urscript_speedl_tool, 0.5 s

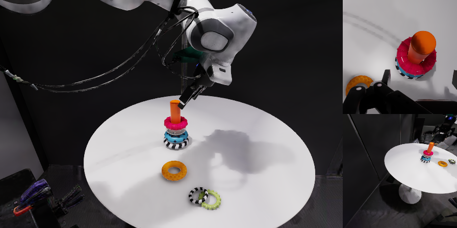R 48 334 686, -42 86 27, 55 0 84, 88. Camera 537, -1 48 88, 100 2 0

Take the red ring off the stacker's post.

speedl(in_tool([-0.057, 0.004, 0.108, -0.05, 0.01, 0.10]), a=5)
rq_move(0)
